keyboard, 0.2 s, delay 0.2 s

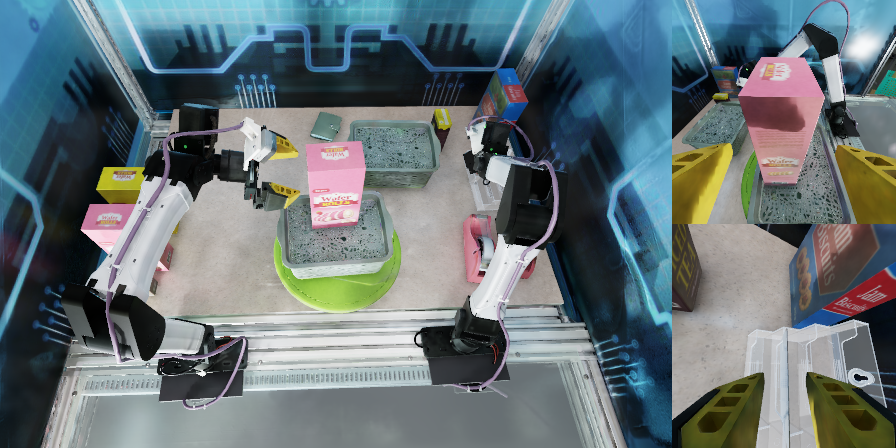R 448 863 704, 29 69 66, 90 -44 6, 36. L -68 587 435, 96 27 9, 9 -1 -100, 92. Camera 931, 2 87 48, 100 -2 0

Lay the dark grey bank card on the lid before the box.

R> x4
